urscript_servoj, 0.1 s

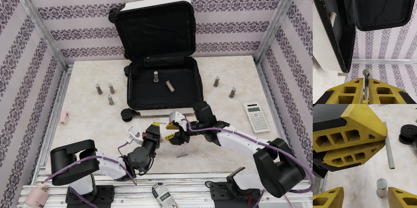R joints 29 75 34 2 -49 -23, 213 -35 138, 6 90 -43, 98 -14 -14, 46. L joints -70 93 23 70 -53 -90, 232 9 176, 94 -34 0, 0 0 100, 3. Camera -174 -15 977, 54 3 -84, -2 -100 -4
servoj([0.5144, 1.3137, 0.5902, 0.0362, -0.8471, -0.4064]) # right
rq_move(130) # right
servoj([-1.2168, 1.6220, 0.4007, 1.2216, -0.9186, -1.5763]) # left
rq_move(246) # left

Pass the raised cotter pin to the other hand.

servoj([0.5050, 1.2980, 0.6325, 0.1396, -0.8353, -0.4061]) # right
rq_move(133) # right
servoj([-1.2181, 1.6227, 0.3936, 1.2180, -0.9177, -1.5757]) # left
rq_move(255) # left
